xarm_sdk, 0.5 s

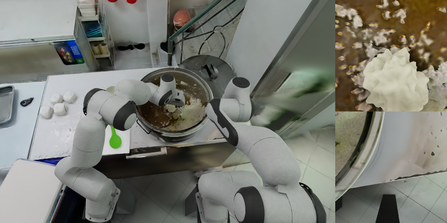R 344 -323 577, -1 0 -100, -1 -100 0, 46. L 539 -46 353, 0 -7 -100, -13 -99 7, 78. Camera -165 -37 1478, 50 0 -86, 4 -100 2
right.set_servo_cartesian([344.3, -322.6, 576.5, 179.8, 0.3, -0.3])
right.set_gripper_position(504)
left.set_servo_cartesian([538.6, -46.1, 353.5, 176.2, -0.5, -7.6])
left.set_gripper_position(850)

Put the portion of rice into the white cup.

right.set_servo_cartesian([344.3, -322.6, 576.6, 179.9, 0.3, -0.3])
right.set_gripper_position(506)
left.set_servo_cartesian([555.3, -53.9, 335.5, 170.1, 0.1, 7.9])
